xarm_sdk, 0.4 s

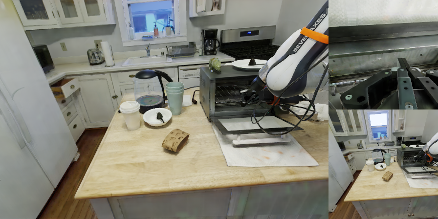R 582 -192 80, 52 -16 -84, 56 81 19, 1. Camera 295 471 415, 71 -53 -46, -63 -77 -8
arm.set_servo_cartesian([581.6, -192.4, 80.0, 167.1, 30.7, 138.9])
arm.set_gripper_position(6)

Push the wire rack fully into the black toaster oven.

arm.set_servo_cartesian([586.0, -193.9, 78.2, 168.1, 29.9, 140.7])
arm.set_gripper_position(0)
